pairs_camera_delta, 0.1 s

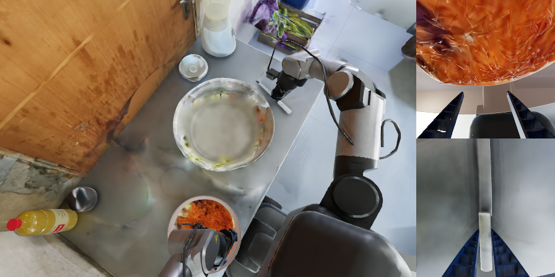R 342 -186 1050, 1 33 94, 77 -61 21, 17. L 79 397 766, 38 47 80, 52 -82 24, 70. Camera 965, 0 -31 -95

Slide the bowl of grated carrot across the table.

R: position x=-1 y=+2 z=+5 rotation rx=-0.4 ry=-0.1 rz=+0.4 grip=+21 | L: position x=+5 y=+7 z=-2 rotation rx=-0.3 ry=+0.2 rz=+0.1 grip=+1
